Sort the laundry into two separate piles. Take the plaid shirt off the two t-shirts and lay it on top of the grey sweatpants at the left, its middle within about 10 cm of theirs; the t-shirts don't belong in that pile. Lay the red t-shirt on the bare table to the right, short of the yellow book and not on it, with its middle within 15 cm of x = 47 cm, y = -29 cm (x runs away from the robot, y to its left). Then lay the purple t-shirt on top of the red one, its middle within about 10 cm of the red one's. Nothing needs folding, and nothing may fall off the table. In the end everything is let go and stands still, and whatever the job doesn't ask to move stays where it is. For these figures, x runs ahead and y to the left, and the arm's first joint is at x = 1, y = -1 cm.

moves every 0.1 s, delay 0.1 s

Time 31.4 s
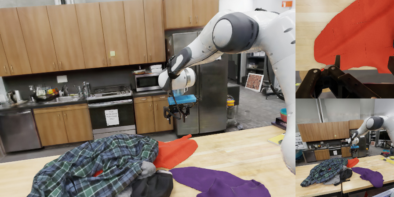C515 R531606486499600499401499488079e572495383

R500498498
R500498498
R501499498
R501499498
R501499498
R501499498
R504513498
R507528499500501500500
R509542500500502500500
R509553500
R508555501500503500500
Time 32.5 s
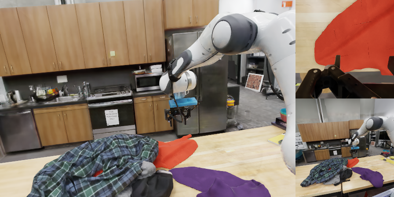C515 R532612486500600500401500489079e572497384

R505556501
R503555502
R502550502
R501548502
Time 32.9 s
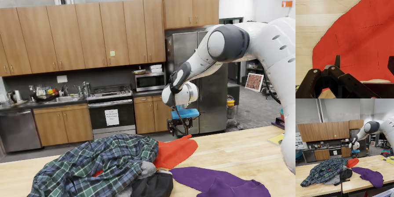C515 R534627486500600500400500490079e570502389

R500546502
R499542502
R498539503
R498531504
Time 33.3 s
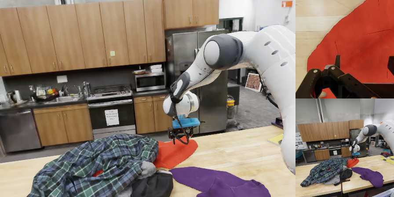C515 R535639485500600500400500490079e569508393

R498525505
R498516506500501500460
R497510506500501500460
R497507505500501500460
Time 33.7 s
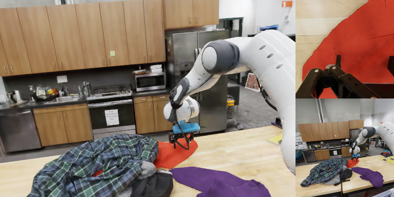C515 R535645485500600500400500490071e568511395

R497506504500501500460
R498506504500501500460
R498506503499501500460
R498506502499501500460
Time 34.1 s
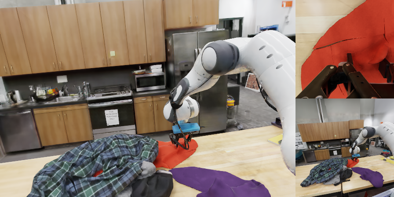C515 R535645486500600500400500490045e568512395

R498506502499501500460
R499505500499501500460
R500504499
R500503497
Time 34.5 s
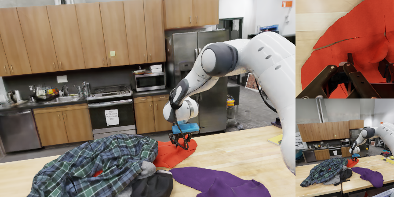C515 R534646487500600501400500491043e568513396

R500503497
R500502497
R501488497
R503474496
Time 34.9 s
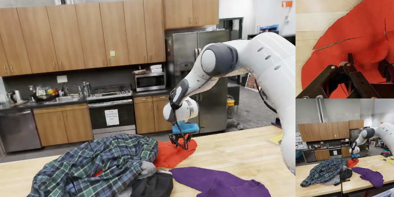C515 R534646487500600500400500492043e568513396

R507453496
R511434495
R517419494
R516431493
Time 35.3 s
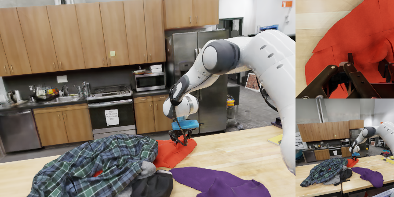C515 R535639488500600499400500492043e569510394

R520430489
R524432486501495500490
R529427484501493500490
R533422484501491500490
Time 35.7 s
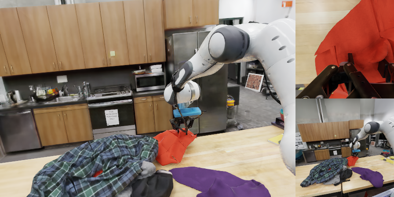C515 R538625488500600499400500493042e572502390

R527437484501493501490
R528437483501492501490
R530438482501492501490
R533433482501491501490
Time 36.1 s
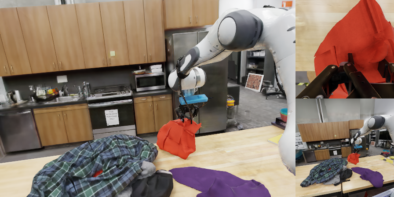C515 R546607487500600499401500486042e577493382

R537427482501491501490
R538423481501491501490
R528441482501493501490
R517460484501495501490
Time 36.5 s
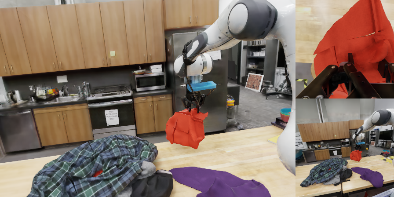C515 R556590486501600498402501479042e581487376

R507478487501497501490
R502489489
R502492490
R502490491
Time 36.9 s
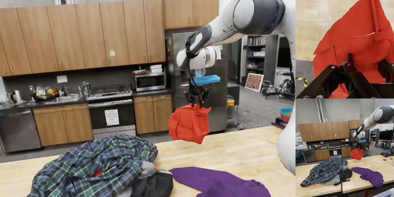C515 R559585484501600498403501477042e583485372

R501489493
R501489495
R501492496
R501497498
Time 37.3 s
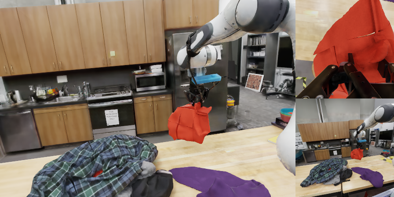C515 R559582482501600499403500476042e584483370

hold
R500503503
R499504504
R498503505
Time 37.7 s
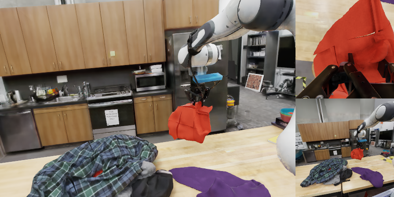C515 R559581481500600499403500476042e584482368

R498502504
R498502504
R499502504
R500502503
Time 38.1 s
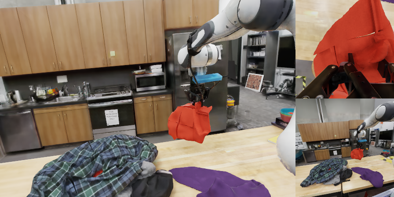C515 R559582481500600499403500476042e584483368

R500501503
R500500503
R499498503
R499498503
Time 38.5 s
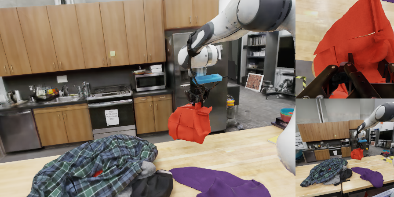C515 R559583482500600499403500476042e584483369

R499498502
hold
hold
hold
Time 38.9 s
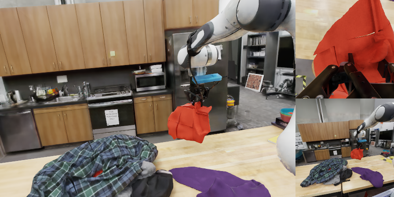C515 R559582483500600500403500476042e584483369

R500500498
R500500498
R515500496500498500490
R530501495500497500490
R532501495500496500490
R541501492500496500490
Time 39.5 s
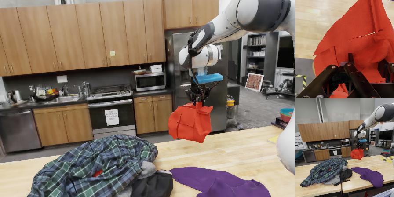C515 R562582483500600500403500475042e584483370

R544501489500495501490
R548501487500494501490
R537499487500495501490
R538501486501495501490
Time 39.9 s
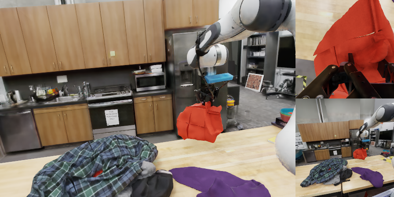C515 R575583483501600499404500471042e587483370

R538503486501494501490
R543506485501493501490
R535505487502495501490
R536508488502495501490
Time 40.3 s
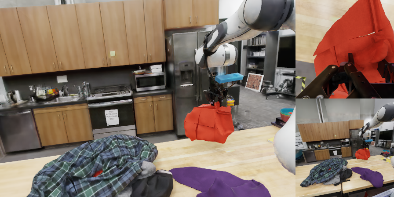C515 R586585482501600497406500467042e589482369

R536511488503494501490
R540515488503493501490
R532512489503495501490
R532516490502495501490
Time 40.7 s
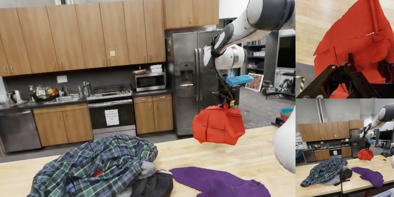C515 R597588481500600498407499463041e592482369

R532520491502495500490
R535525492502495500490
R528522493502496500490
R528527494502496501490
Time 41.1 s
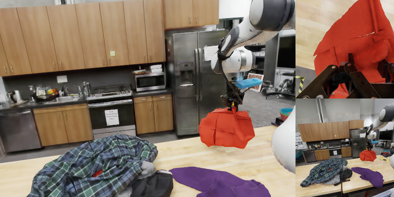C515 R607593479500600498409499460041e594483369

R527531495502496501490
R530535495502495501490
R524529496502496500490
R525531496502496500490
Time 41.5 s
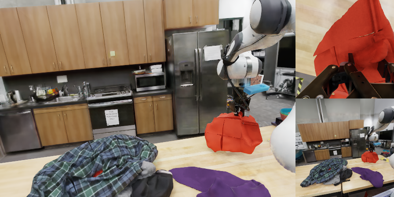C515 R615601478500600498410499457041e596485373

R525532496502496500490
R527536495502496500490
R522529495502497500490
R522532495502496500490
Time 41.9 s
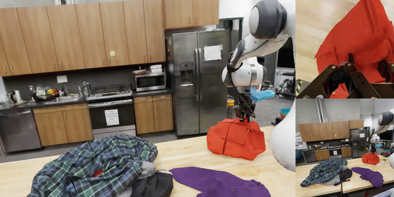C515 R622610477500600498411499454041e598488377

R522535495502496500490
R524540495502495500490
R519533495502496500490
R519536495502497501490
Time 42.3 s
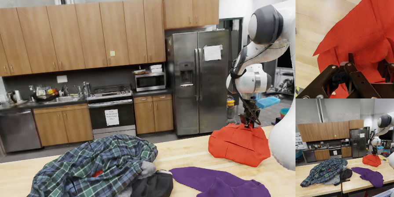C515 R628618477500600498412499452041e600491381

R517538497
R517540498
R513534499
R510531501
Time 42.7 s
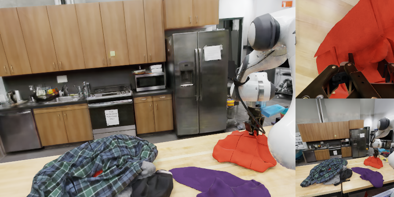C515 R634630475500600498413499451041e602496386

R507526503
R506523503
R505521503
R505518502
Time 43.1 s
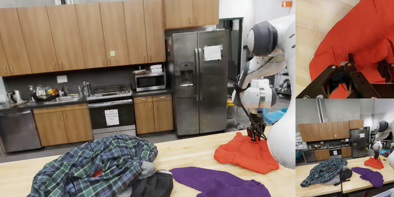C515 R636638475500600498413499451041e604500389

R504515502
R503513502
R503512502
R503512502
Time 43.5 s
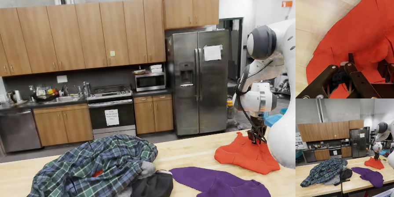C515 R637642475500600498413499451041e605502391

R503512502
R503509502
R502506502502499500538
R501504502502499500538
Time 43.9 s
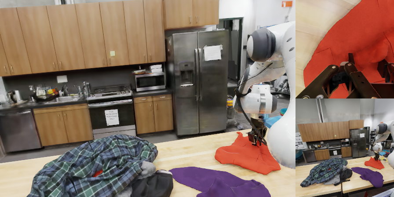C515 R638645475500600498413499451041e606504393

R500502501502499500538
R500502501502499500530
R500503500502499500521
R500503499501499501511
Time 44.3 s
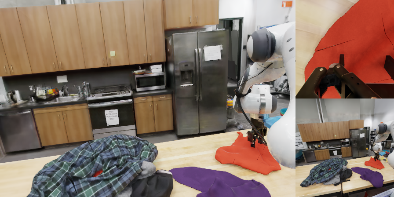C515 R638645475500600499413500451072e606504393

R500503497
R500502497
R500500498
R499499498
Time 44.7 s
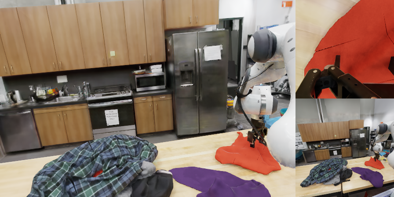C515 R639646475500600499413499450079e607505393

R498499498
R498499498
R499499498
R500498499
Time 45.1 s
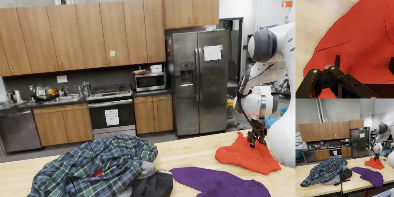C515 R638646475499600499413499450079e607505393

R500498499
R500498499
R500498499
R500498499
R500498499
R500498499
R500498499
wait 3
